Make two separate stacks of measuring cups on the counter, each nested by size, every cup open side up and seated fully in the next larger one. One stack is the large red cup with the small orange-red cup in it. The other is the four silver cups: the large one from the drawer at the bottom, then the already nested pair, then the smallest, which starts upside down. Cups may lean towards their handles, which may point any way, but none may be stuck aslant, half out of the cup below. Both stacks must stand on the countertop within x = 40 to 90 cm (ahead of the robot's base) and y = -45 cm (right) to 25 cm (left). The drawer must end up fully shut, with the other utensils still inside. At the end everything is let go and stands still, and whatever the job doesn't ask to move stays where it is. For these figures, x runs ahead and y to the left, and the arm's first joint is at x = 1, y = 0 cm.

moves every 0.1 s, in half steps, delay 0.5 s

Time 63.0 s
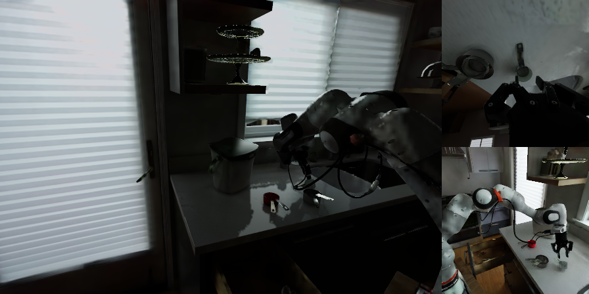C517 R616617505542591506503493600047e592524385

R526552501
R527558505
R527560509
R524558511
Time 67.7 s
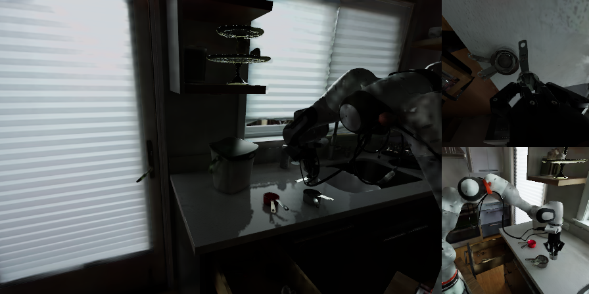C517 R614612484524597497496504600022e600508373

R491490484499496504515
R492488486499496504515
R494488489500496502515
R500488492500498502515
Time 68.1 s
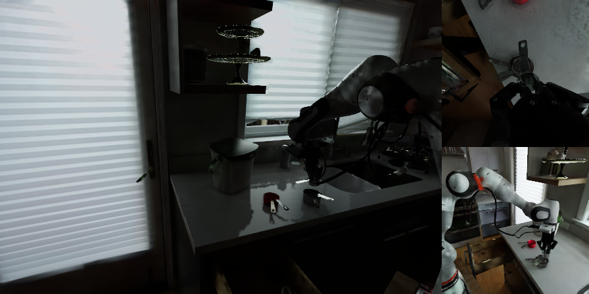C517 R612611476518598494493507600022e604502368

R505492495500498500515
R507496497500500498515
R506500499498500498515
R504504503500500498515
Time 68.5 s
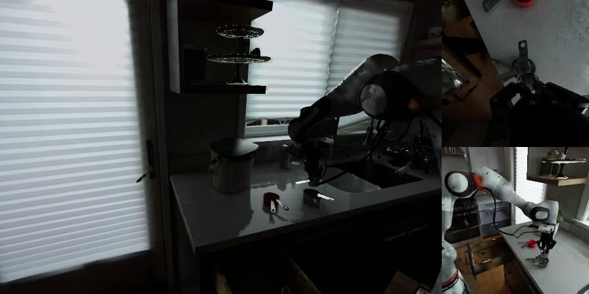C517 R610611475517598494492508599022e605501367

R502504502500502498515
R501504504500502498515
R501502504500502500515
R501502504500502500515
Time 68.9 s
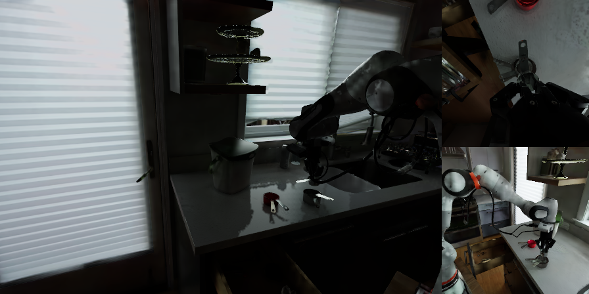C517 R610609473516599494491508599022e607500365

R501502504500502500515
R499502504500502498515
R497502504500502498515
R497502504500500498515
R499502504500500498515
R501502504500500498515
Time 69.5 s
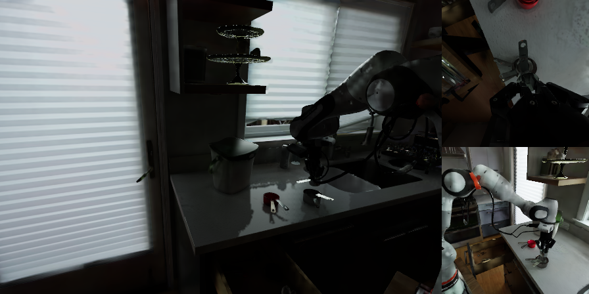C517 R611610473516598494491508599022e607500365

R501500504500500498515
R501500504500500500515
R501500506500500500515
R501498504500500500515
R501498504500500500515
R502500502500500500515
R502500500500500500515
R490508498501500496515
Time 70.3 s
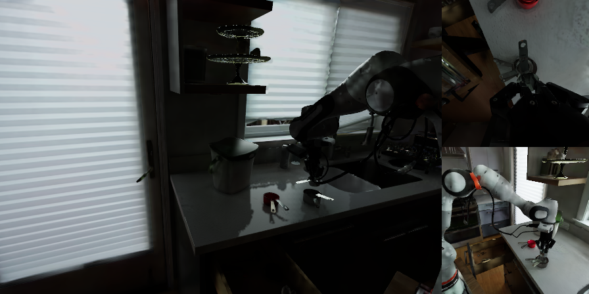C517 R611610473516598493491508599022e607500366

R480518498504500491515
R480536498504498489515
R482552499504498489515
R494564499503498493515
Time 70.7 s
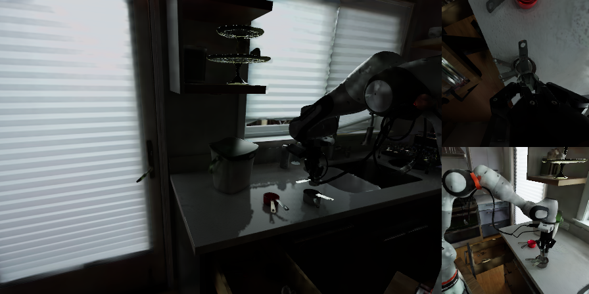C517 R611610474517598494491508599022e606500366

R505570497505498497515
R509566496504498499515
R507560495504498503515
R501544494503500505515
R497534495503500505515
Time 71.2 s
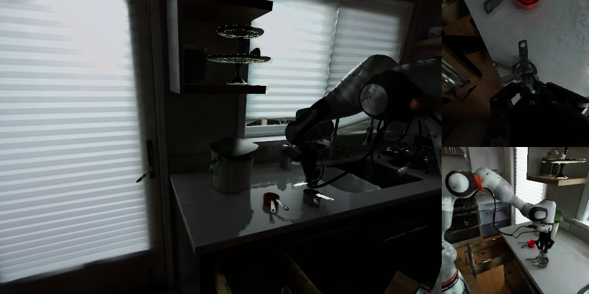C517 R608614473521598494491508599022e603502367

R494520497505500507515
R493514497505500507515
R493514497503500507515
R493514495503500507515
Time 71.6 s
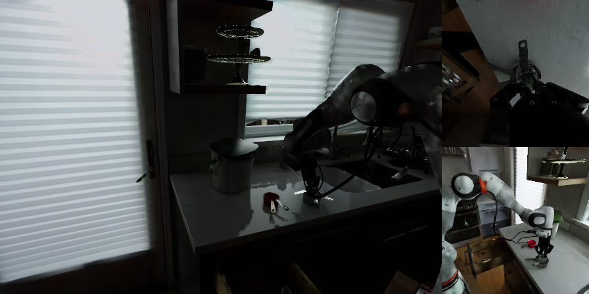C517 R610623473525597494491509599022e600505369

R493514495503500507515
R493514495503500507515
R493514493503498507515
R494514491501498504515
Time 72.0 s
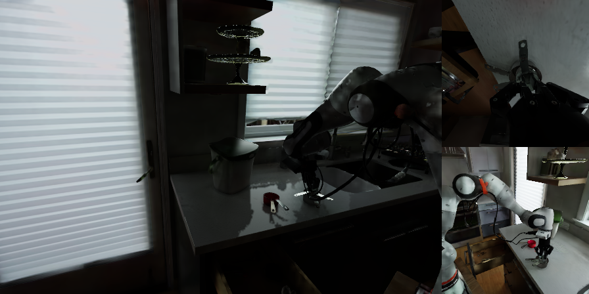C517 R611624473525597494491508599022e600505370

R494512489499498504515
R496512487499498504515
R496512487499498504515
R496512487499498504515
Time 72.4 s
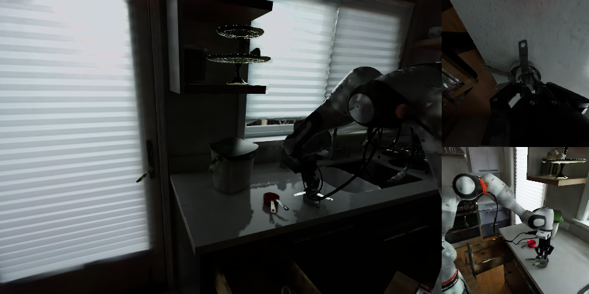C517 R611625474524597495491507599022e600505370

R498506489499498504515
R498504489499498504515
R500502490498498502515
R500498492498500502515
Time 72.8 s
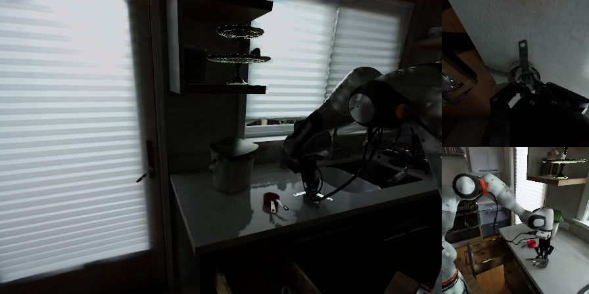C517 R610625474524597496491506599022e600505370

R499498494498500500515
R498498498498500500515
R500498498500500500515
R500498500500500500515
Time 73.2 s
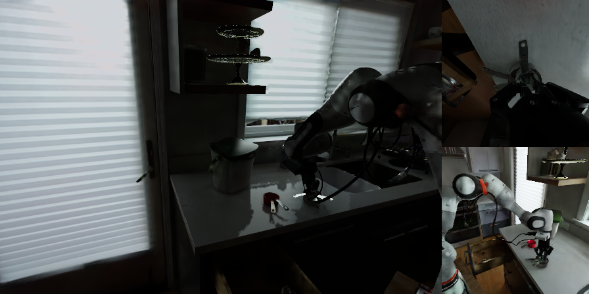C517 R610626474522597496491506599022e600505370

R500498500500500500515
R500498502500500500477
R499496504500500500477
R499496504500500500477
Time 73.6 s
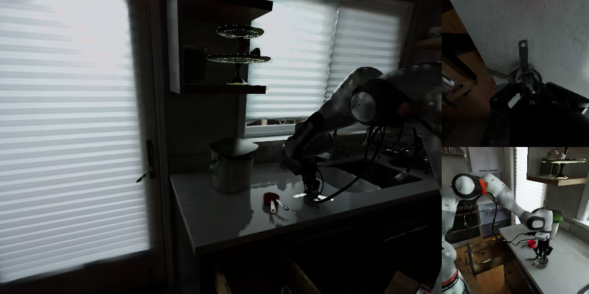C517 R610627473522597496491506599022e601505370

R499496504
R498494508500500500486
R498492512
R498490512
R500500500
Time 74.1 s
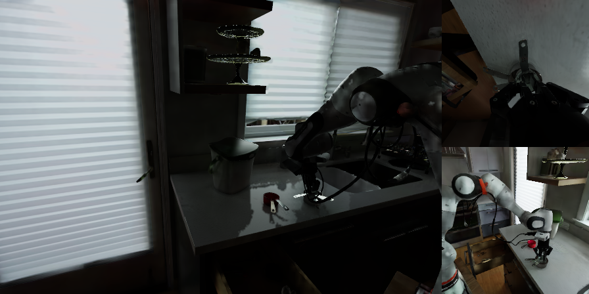C517 R610627472522597496491507599018e601505370

R500500500
hold
hold
R498490498
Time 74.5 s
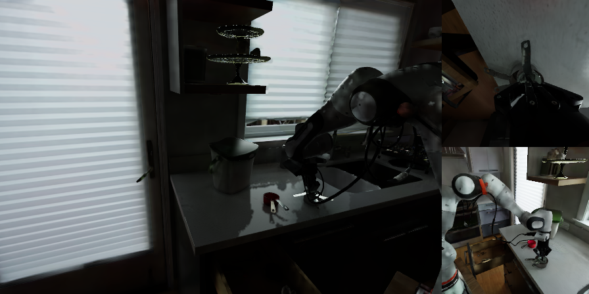C517 R610627472522597495491507599000e601505370

R496480499
R492452498
R488426498
R473418472496492497500
R460416445495482493500
R440442407494472491500
R428466376494464489500
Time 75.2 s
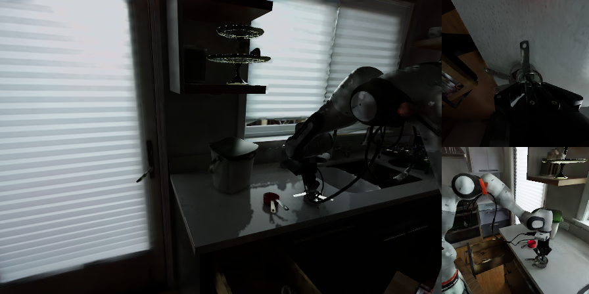C517 R609626472521598496491507599000e601504369

R421492348492460488500
R420508334492458488500
R417512329492456490500
R419514330494454491500
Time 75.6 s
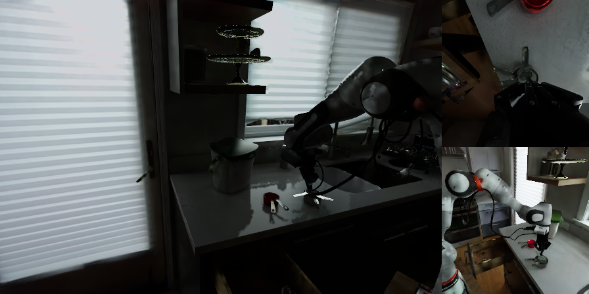C517 R604616470521598496484508598000e604500365

R418512334493454493500
R421510338493454493500
R423510341494454491500
R424510345496454491500
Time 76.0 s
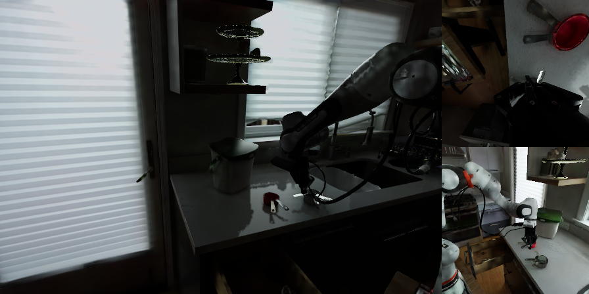C517 R591615451527596496464514592000e609494354

R426512345496454489500
R429512348496454489500
R438514346496452489500
R446516345496452489500
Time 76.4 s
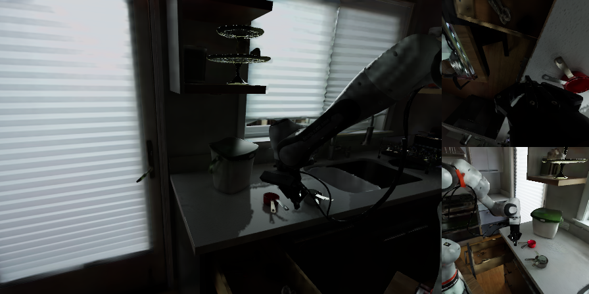C517 R575618427530595498442520579000e615490346

R461518342496450489500
R472520338494450489500
R489522335494450489500
R501524333492450488500
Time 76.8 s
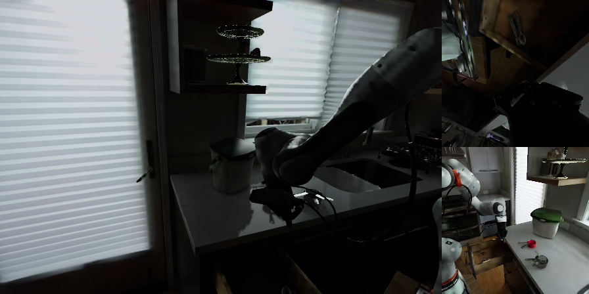C517 R561620403533594502424526560000e617489341

R516526330492450490500
R527526328490452490500
R533526329489452492500
R535528329489452492500
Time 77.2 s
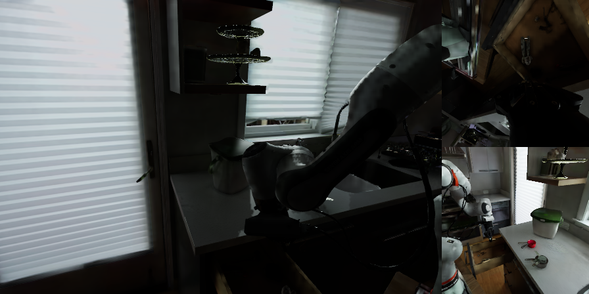C517 R552624378536593508413531537000e616488336

R534532335489452494500
R529536339491454494500
R526550352491458496500
R522564364491460496500
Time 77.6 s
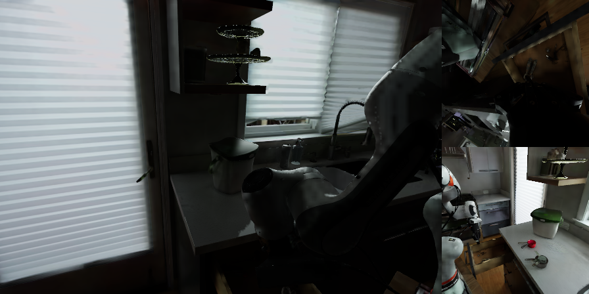C517 R552628352539591514408537512000e616488331

R514592407493472495500
R509614445495484495500
R498622487497494495500
R493622517
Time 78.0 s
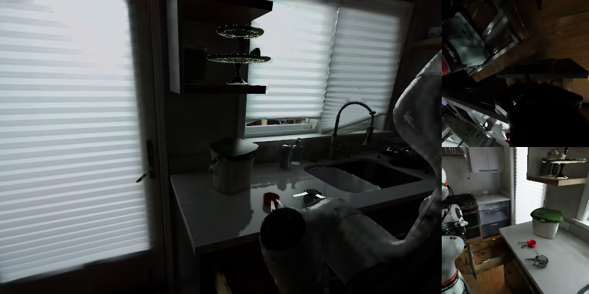C517 R557632326538590519410541487000e616488327

R483600537
R474578550
R470552551
R471532547
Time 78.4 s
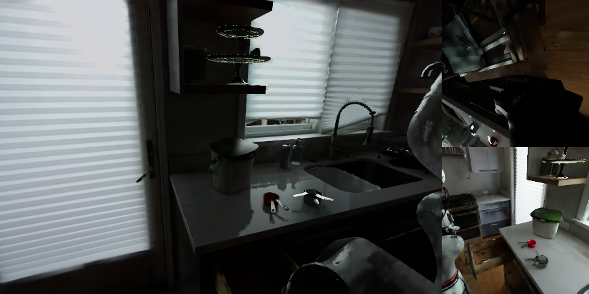C517 R559642311536591522413541472000e609490322

R473520544
R476514542
R474514552
R472514562
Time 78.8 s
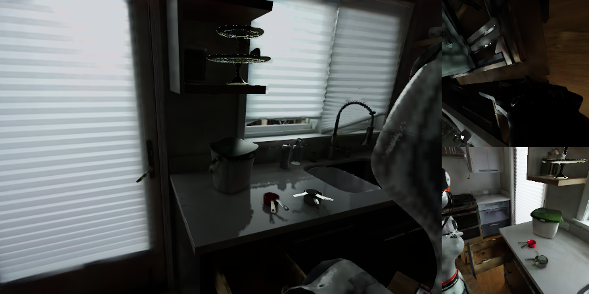C517 R559655315537590521414542471000e596494321

R462514591506498501500
R453514615507498503500
R442516644513498505500
R434516663519498506500
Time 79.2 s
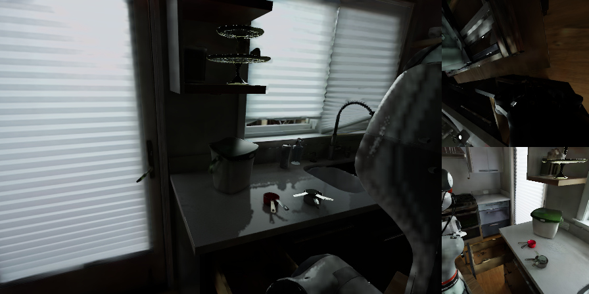C517 R557656320538590520414542472000e593496323

R432516674521498506500
R429516678523498506500
R429516678525500507500
R431516678527500507500
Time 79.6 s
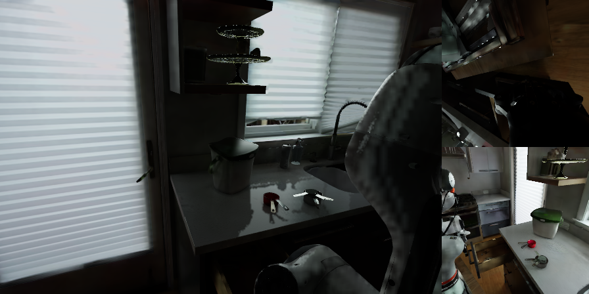C517 R553656329537590522413542473000e592496325

R432518676527500507500
R432518676527500509500
R432518676527500509500
R432518676529500510500
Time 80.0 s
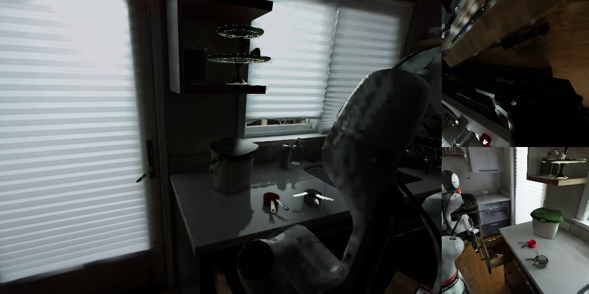C517 R545656351534590529412541476000e588498330

R436516663523500506500
R443516648520500504500
R452516623514498503500
R457516606510496500500
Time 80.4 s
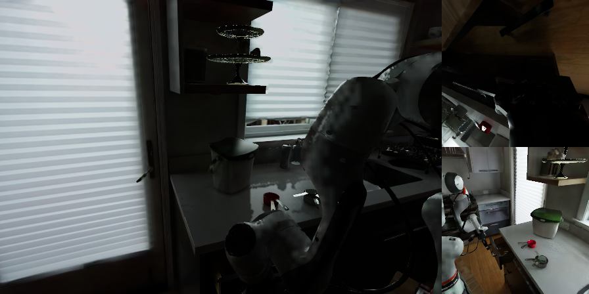C517 R536657376530587538410540480000e582503334

R466514583508494500500
R471514568506494499500
R478512553506494499500
R482512541506494499500
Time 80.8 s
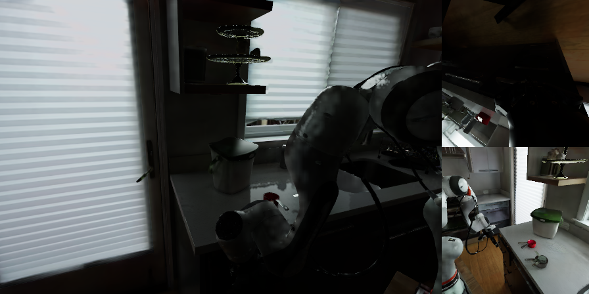C517 R529657393528585544409538484000e577507338

R485510534504496499500
R486510528504496499500
R489510526504496499500
R489508526504496499500
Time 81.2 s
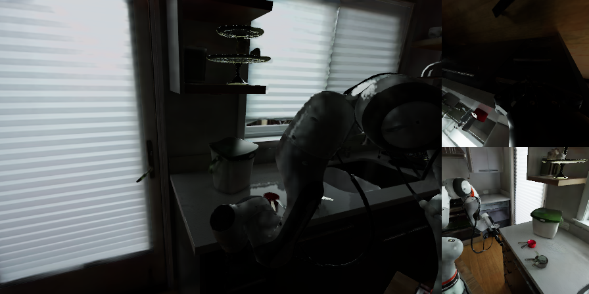C517 R526657403528585545409538485000e574510341

R489508526504496499500
R489506526504496501500
R487504524
R490498522
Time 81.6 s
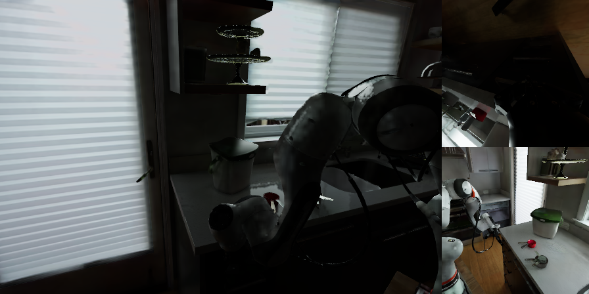C517 R525658404528584546409539485000e573511341

R490494520
R490492520
R490492520
R490492520
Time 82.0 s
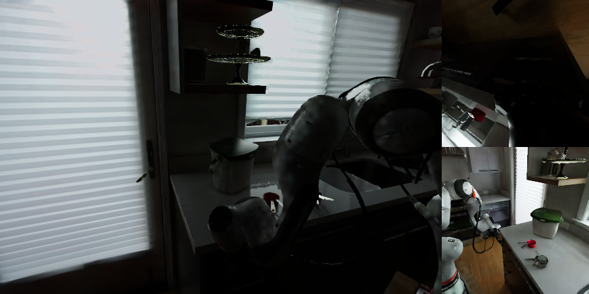C517 R525659405529584546409539484000e572512342

R490490520
R490490520
R492490521
R492490521
R492490521
R497486507504498501540
R501482494504498501540
R513462464506496503540
R523444435507494503540
R535408413511488508540
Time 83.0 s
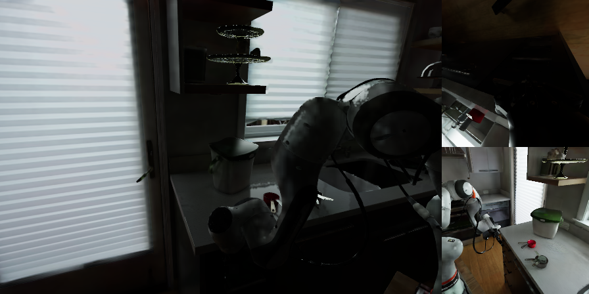C517 R525660405528584546409539484000e572512342

R552378398513482509540
R573348396516474511540
R586330400518468512537
R591326409518466514528
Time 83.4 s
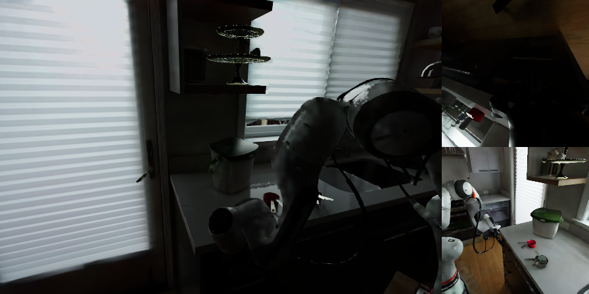C517 R525659404527583548410540482031e574510340

R592332416517466516518
R583368428513474515509
R575402437508480512500
R563446449505488507500
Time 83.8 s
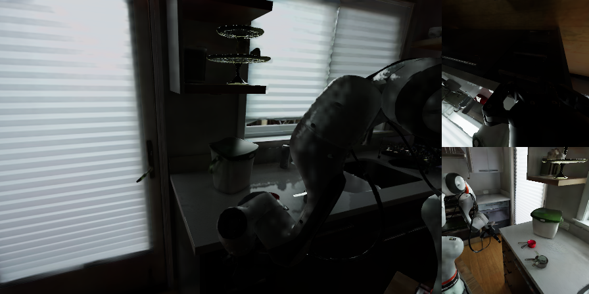C517 R524645397518580558411538475065e584502335

R549474458504494503500
R539492465
R532500470
R530502471
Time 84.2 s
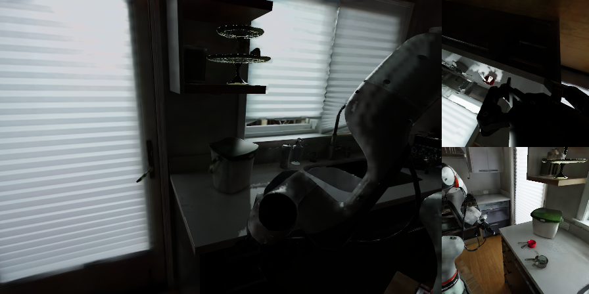C517 R530622390502574567414536463088e610489335

R530502473
R525500476
R518496483
R510496492
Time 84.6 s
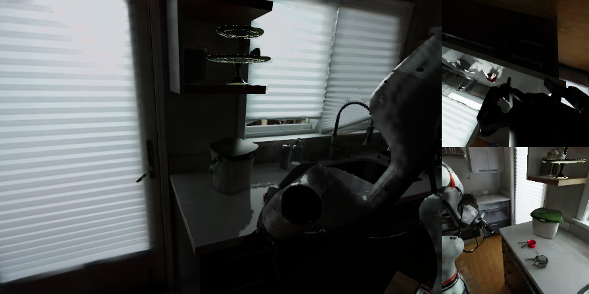C517 R533616388498574567414534461088e621487335

R504496499
hold
hold
R497502504
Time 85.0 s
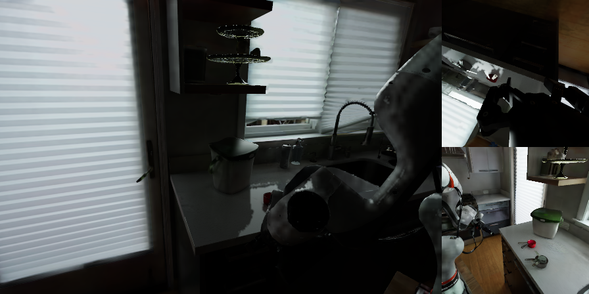C517 R536617385499573568415535460088e623487335

R497504504
R497504504
R497504504
R497504504
